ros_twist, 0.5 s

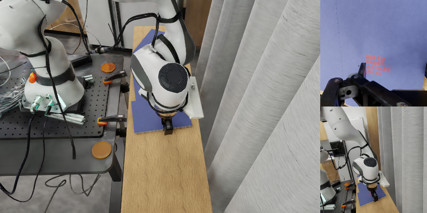R 368 -113 39, -4 35 -94, 12 -93 -35, 88. Camera 340 -615 748, 2 62 -79, 100 -3 0

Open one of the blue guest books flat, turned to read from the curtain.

twist: {linear: {x: -0.004, y: 0.042, z: 0.070}, angular: {x: 0.00, y: 0.00, z: 0.00}}
gripper: {position: 0.088}
